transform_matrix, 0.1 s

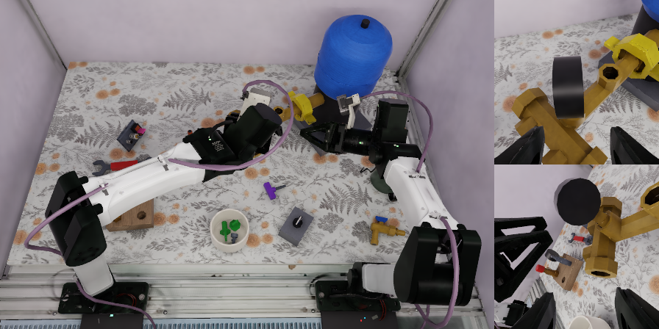R 321 -172 251, 37 89 -27, 48 -43 -77, 38. L 342 -46 264, 81 -22 -54, -26 -96 -1, 44. Camera -161 4 956, 49 -4 -87, -1 -100 4
right matrix: 0.797 0.476 0.372 0.321 -0.156 -0.432 0.888 -0.172 0.584 -0.766 -0.270 0.251; gripper: 0.038
left matrix: 0.518 -0.264 0.814 0.342 -0.148 -0.965 -0.219 -0.046 0.843 -0.007 -0.538 0.264; gripper: 0.044

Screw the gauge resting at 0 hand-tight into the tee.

right matrix: 0.797 0.477 0.371 0.321 -0.156 -0.432 0.889 -0.172 0.584 -0.766 -0.270 0.251
left matrix: 0.503 -0.216 0.837 0.348 -0.122 -0.976 -0.178 -0.046 0.856 -0.012 -0.517 0.264
